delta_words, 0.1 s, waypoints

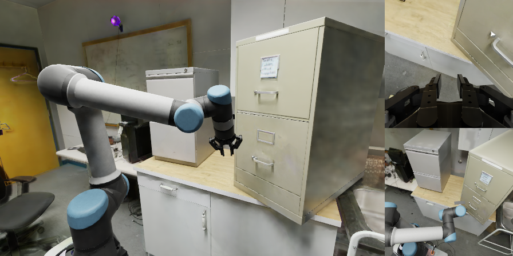R 137 285 747, 18 88 45, 98 -11 -18, 26. Camera 580, -1 23 97, 100 4 0

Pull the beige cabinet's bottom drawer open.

R right 90 down 10 near 10 tipaway 5 ccw 26 tipright 23 close 1
